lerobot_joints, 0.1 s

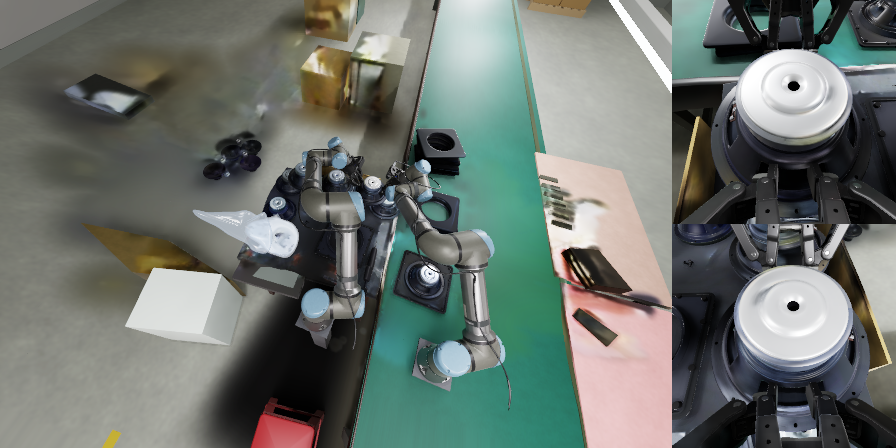R joints -57 -143 -52 -56 118 -52, 752 195 145, 0 57 -82, 100 -1 -1, 32. L joints -66 -133 -62 -90 59 -242, 755 321 148, 0 -57 -82, -100 1 0, 32. Camera -263 91 1304, 51 19 -84, 37 -93 1
{"right_j1.pos": -57.3, "right_j2.pos": -142.9, "right_j3.pos": -52.3, "right_j4.pos": -55.9, "right_j5.pos": 118.2, "right_j6.pos": -52.1, "right_grip.pos": 36, "left_j1.pos": -65.9, "left_j2.pos": -133.1, "left_j3.pos": -61.5, "left_j4.pos": -90.1, "left_j5.pos": 59.5, "left_j6.pos": -241.6, "left_grip.pos": 36}

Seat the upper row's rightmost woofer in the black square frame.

{"right_j1.pos": -57.3, "right_j2.pos": -142.7, "right_j3.pos": -52.2, "right_j4.pos": -55.8, "right_j5.pos": 118.3, "right_j6.pos": -52.0, "right_grip.pos": 37, "left_j1.pos": -66.0, "left_j2.pos": -132.8, "left_j3.pos": -61.6, "left_j4.pos": -90.1, "left_j5.pos": 59.4, "left_j6.pos": -241.6, "left_grip.pos": 37}
